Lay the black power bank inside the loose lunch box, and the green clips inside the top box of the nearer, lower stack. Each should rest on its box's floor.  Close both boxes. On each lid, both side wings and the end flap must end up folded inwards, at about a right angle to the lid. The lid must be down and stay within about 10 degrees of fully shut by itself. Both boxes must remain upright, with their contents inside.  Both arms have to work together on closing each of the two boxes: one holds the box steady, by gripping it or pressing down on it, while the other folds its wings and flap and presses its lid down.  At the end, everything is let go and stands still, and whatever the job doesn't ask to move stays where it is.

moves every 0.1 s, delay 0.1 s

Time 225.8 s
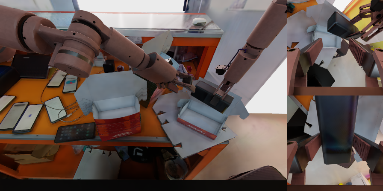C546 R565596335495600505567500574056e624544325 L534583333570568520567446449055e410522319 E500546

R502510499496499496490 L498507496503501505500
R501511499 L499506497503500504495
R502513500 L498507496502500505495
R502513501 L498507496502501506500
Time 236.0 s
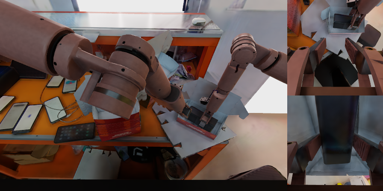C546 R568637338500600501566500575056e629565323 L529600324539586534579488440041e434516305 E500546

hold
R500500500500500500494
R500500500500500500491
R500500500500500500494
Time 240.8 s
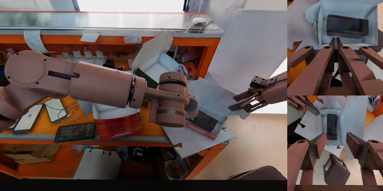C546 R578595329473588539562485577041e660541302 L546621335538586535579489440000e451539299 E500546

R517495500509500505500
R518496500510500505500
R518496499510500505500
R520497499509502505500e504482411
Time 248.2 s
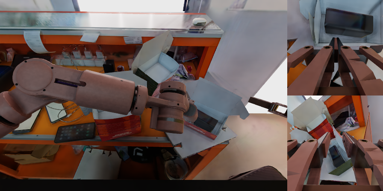C546 R595593333441527576574557537026e664566208 L547627334538586535580488441000e452542299 E500546

R499502499471513537500e505487503
R499501499471513537500e504491503
R500500500471513537500
R500501500471513537500
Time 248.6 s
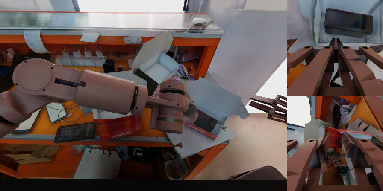C546 R595593333441527576528595488026e666559210 L547627334538586535580488441000e452542299 E500546

R499501499471514537500
R499501499471514537500
R499501499471513537500e500499500
R500500500471513536500
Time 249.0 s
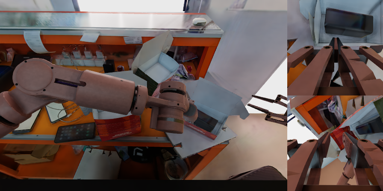C546 R594593332441527576466577446026e668555211 L547627334538586535580488441000e452542299 E500546

R500500500472513536500
R497502504485507520500
R494503510498501503500
R491502511
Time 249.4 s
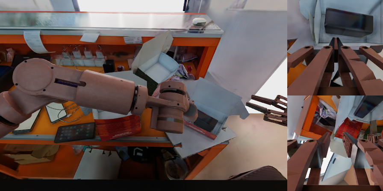C546 R593594334441528576434538435026e669556213 L547627334538586535580488441000e452542299 E500546

R491502510
R494502506
R494502507499499501500
R493503510
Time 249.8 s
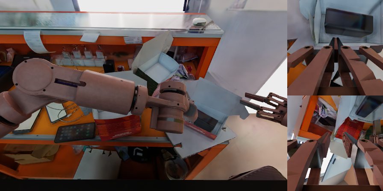C546 R591595338440528575434537434026e673559220 L547627334538586535580488441000e452542299 E500546

R492502510e506512518
R491502510e506511518
R495502508
R498500503501500500479
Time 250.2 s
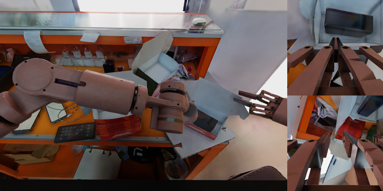C546 R587597342440528575434536434026e676562228 L547627334538586535580488441000e452542299 E500546

R500500500500500500479
R500500500500500500490
hold
hold
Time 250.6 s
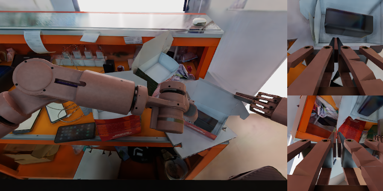C546 R587597342440527575434536434002e676563229 L547627334538586535580488441000e452542299 E500546

hold
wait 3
R498501497506500495500
R495501494512500489500
R495501493513500489500
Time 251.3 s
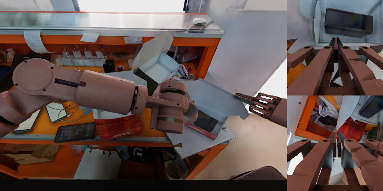C546 R587597342442526577437545437002e675566226 L547627334538586535580488441000e452542299 E500546

R495502493513500489500
R496501494513501489500
R495501494513500489500
R496502494513500489500
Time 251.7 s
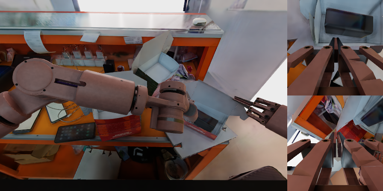C546 R585598338446520582448568449002e668576218 L547627334538586535580488441000e452542299 E500546

R497502495513501489500
R497503495513502489500
R497503495513502490500e430538464
R498502496513501490500e428531470
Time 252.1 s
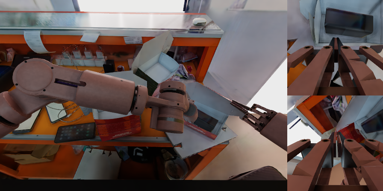C546 R582599335448512585463586465003e649589205 L547627335538586535580488441000e452542299 E500546

R500502496513502490500
R499503496513502489500
R498503497513502489500
R499503497513501489500
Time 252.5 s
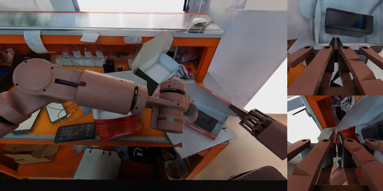C546 R580601333451504587480597484003e623599196 L547627335538586535580488441000e452542299 E500546

R499503497513501490500
R499504498513502489500
R499504498513502489500
R499503499513501489500
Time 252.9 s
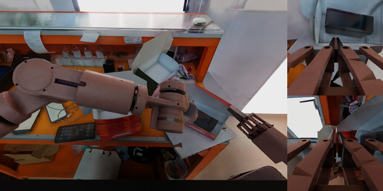C546 R579603331451494587498600506003e607602196 L547627335538586535580488441000e452542299 E500546

R500502500512501489500
R501502500512502488500
R501502501512502488500
R501501501507501494511
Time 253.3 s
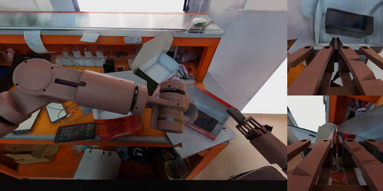C546 R579604331451486586517595525003e601605198 L547627335538586535580488442000e452542299 E500546

R501500501501500499511
R500499500500500500508
hold
hold
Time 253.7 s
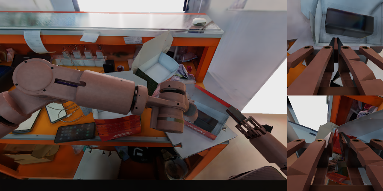C546 R579604331451484586520594529012e600606199 L547627335538586535580488442000e452542299 E500546

hold
R502501496
R505502493
R505502492
R504501492
R504501494
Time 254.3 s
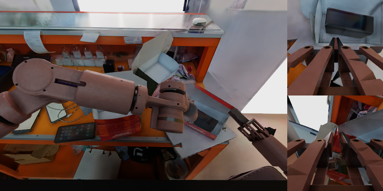C546 R581604329451484586520594529013e599604198 L547627335538586535580488442000e452542299 E500546

R504502494
R503501495
R502501496
R502501496
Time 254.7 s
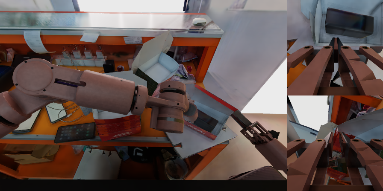C546 R582605326451484586520594529013e600603197 L547627335538586535580488442000e452542299 E500546

R503501496
R502500496
R502500497
R502500497
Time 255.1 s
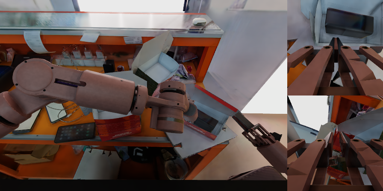C546 R583605325451484586520594529013e599602196 L547627335538586535580488442000e452542299 E500546

R501501497
R501501498
R502500498
R502500498
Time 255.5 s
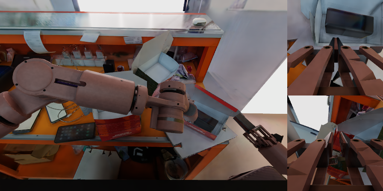C546 R584605324451484586520594529013e599601195 L547627335538586535580488442000e452542299 E500546

R501500498
R501500498
R501501498
R501501498
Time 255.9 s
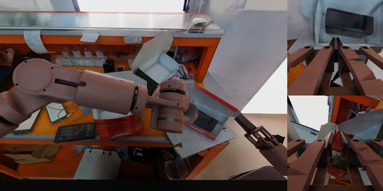C546 R584605323451484586520594529013e599601195 L547627335538586535580488442000e452542299 E500546

R502500498
R501500498
R501500498
R501500498
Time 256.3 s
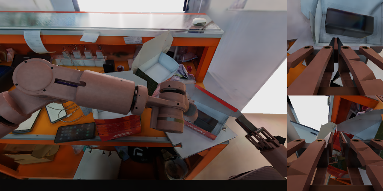C546 R585605322451484586520594529013e600600195 L547627335538586535580488442000e452542299 E500546

R501500498
hold
hold
hold
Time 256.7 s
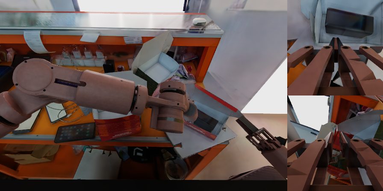C546 R585605321451484586520594529013e600600195 L547627335538586535580488442000e452542299 E500546

hold
R505501502502498493500 L500501500
R511502504504497487500
R508501503503498491500
R508500502503498491500
R511501503504497486500
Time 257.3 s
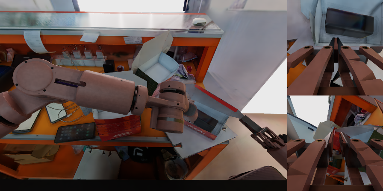C546 R589606322447488584532589533013e606602196 L547627335538586535580488441000e452542299 E500546

R508501503503498490500
R508501503503498491496
R511501504504497487500
R508501503503498491500
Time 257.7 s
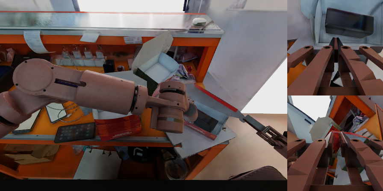C546 R593607324442493581546580539010e614603198 L547627335538586535580488441000e452542299 E500546

R508501503503498491500
R511501504504497486500
R508501502503498490500
R508501502503498491500
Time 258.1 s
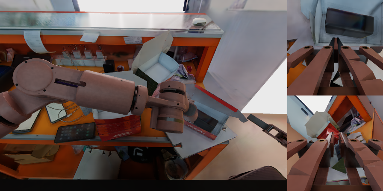C546 R597607325438499579557569545009e622604201 L547627335538586535580488441000e452542299 E500546

R511501504504497487500
R509500503503498491500
R508501503503498491500
R511502504504497486500
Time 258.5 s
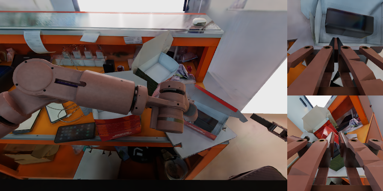C546 R601608326436505577565557550009e628604203 L547627335538586535580488441000e452542299 E500546

R508501503503498490500
R508500503503498491500
R512501503504497487500
R509501502503498491500
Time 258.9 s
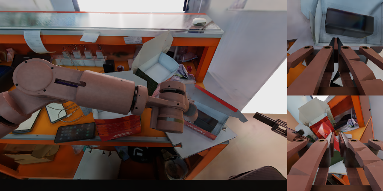C546 R605608328435512575572542556009e635603206 L547627335538586535580488441000e452542299 E500546

R508501503503498491500
R511502504504498486500
R508501503503498491500
R503503504503498491491
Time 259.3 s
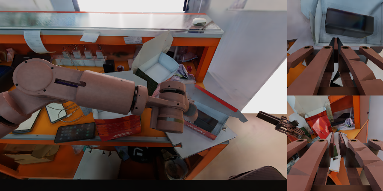C546 R609609329435519574575527560009e640601209 L547627335538586535580488441000e452542299 E500546

R501505508505497485491
R495506508504497488500
R491506507502498492500
R490506506502498492500
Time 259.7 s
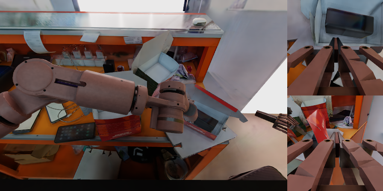C546 R609611332436526572576510564000e643601211 L547627335538586535580488441000e452542299 E500546

R489506506503498492500
R493503504502499495500
R494503497
R492505492
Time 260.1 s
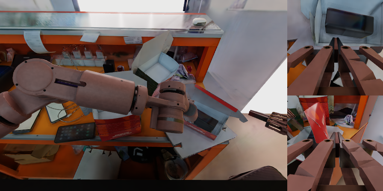C546 R605613334437530572576501565000e643602212 L547627335538586535580488441000e452542299 E500546

R492506491500500499500
R492506491
R495504494
R494503495
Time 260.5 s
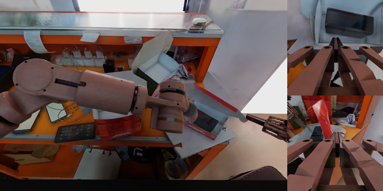C546 R602616331438530572576500565000e639602208 L547627335538586535580488441000e452542299 E500546

R490504493
R490505493
R490505493
R492503494
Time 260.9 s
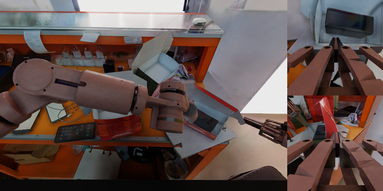C546 R598617328438530572576500566000e636602206 L547627335538586535580488441000e452542299 E500546

R491502498
R487503500
R486503500
R487502501
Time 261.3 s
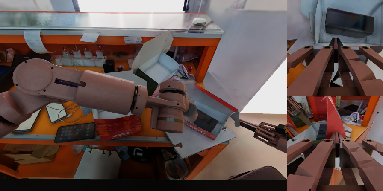C546 R593619327438531572576500565000e632602204 L547627335538586535580488441000e452542299 E500546

R489502501
R489501500
R487500499
R486500499
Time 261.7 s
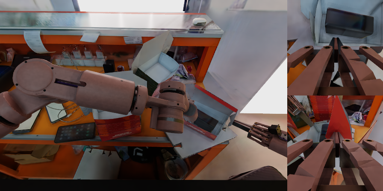C546 R588620327438531572576500565000e630603203 L547627335538586535580488441000e452542299 E500546

R490500500
R498494498
R503489496
R504488496
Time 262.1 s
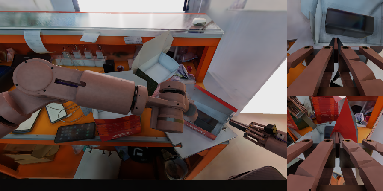C546 R585618326438530572576500565000e629603203 L547627335538586535580488441000e452542299 E500546

R503488496
R503488495
R504488496
R504488496
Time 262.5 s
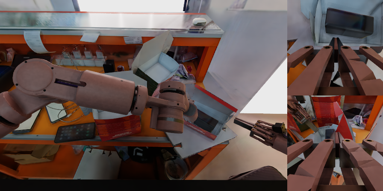C546 R587613324438530572576500565000e632600201 L547627335538586535580488441000e452542299 E500546

R503491497
R501491499499500498500
R500488501498499497500
R500486501499499497500
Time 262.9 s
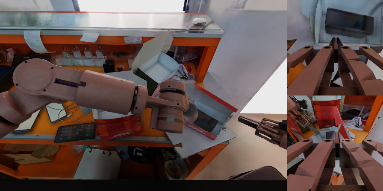C546 R587608324438532572576500566000e636597201 L547627335538586535580488441000e452542299 E500546

R501487501499499497500
R501487501498499497500
R500488502498499496500
R498489504498499496500
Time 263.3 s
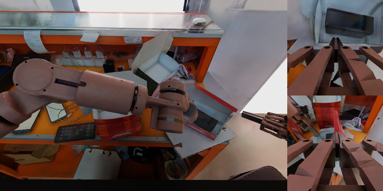C546 R588602324439536570575499566000e646592205 L547627335538586535580488441000e452542299 E500546

R497489506497498495500
R497490506497498494500
R497490506497498494500
R496489506497498495500
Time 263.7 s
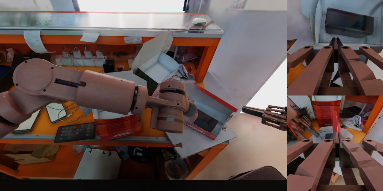C546 R587598327440544567574498567000e661584215 L547627335538586535580488441000e452542299 E500546

R497490506498498495500
R495493507497498494500
R492494509497499494500
R491495509497498494500
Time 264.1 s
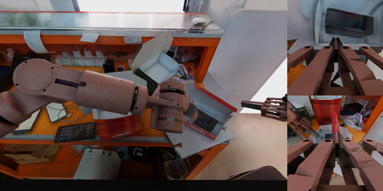C546 R585594330443552564573496568000e673572231 L547627335538586535580488441000e452542299 E500546

R491495508497498494500
R491495509497498494500
R492496508497498495500
R492498507498498495500
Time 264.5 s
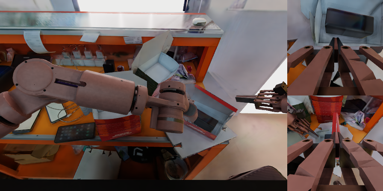C546 R581592334446559560571494570000e679555249 L547627335538586535580488441000e452542299 E500546

R491499508498499495500
R490499509497499495500
R490500509497498495500
R490500509497498496500
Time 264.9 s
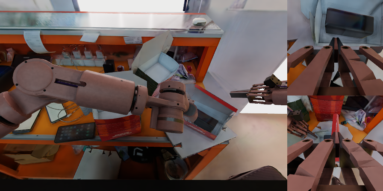C546 R578591338449565557569491572000e678541262 L547627335538586535580488441000e452542299 E500546

R490500509497499496500
R492500507497499496500
R491500507498499496500
R491500509497499495500
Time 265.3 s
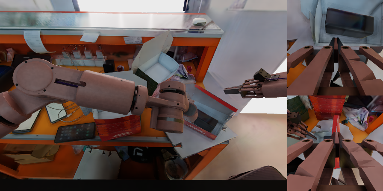C546 R574590342452570553568491573000e673531273 L547627335538586535580488441000e452542299 E500546

R491500509497498495500
R490499509497499496500
R490500509497499496500
R490500509497499495500
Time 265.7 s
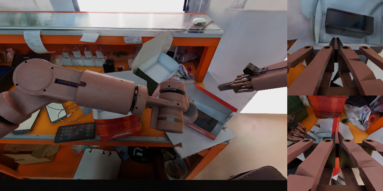C546 R570590346457575549566489574000e667522282 L547627335538586535580488441000e452542299 E500546

R492500508497499496500
R493501509498499497500
R493501511497499496500
R492501510497499495500
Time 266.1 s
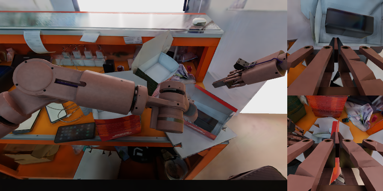C546 R566590350461580546564488576000e660517290 L547627335538586535580488441000e452542299 E500546

R492502510497499496500
R493502511497499496500e484499518
R493501511497499496500
R493501510497499496500
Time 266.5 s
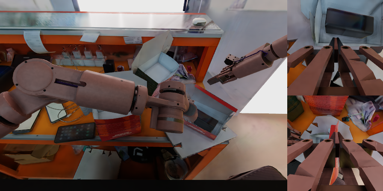C546 R563590355466584541562488577000e652515297 L547627335538586535580488441000e452542299 E500546

R494502510497499496500
R494503511497499496500
R494503512497500496500
R494503512497499496500
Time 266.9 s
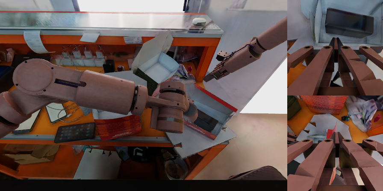C546 R561591360471588537561487578000e645514303 L547627335538586535580488441000e452542299 E500546

R494502512497499496500
R495502511498499496500
R495503510498499497500
R496502507498500498500
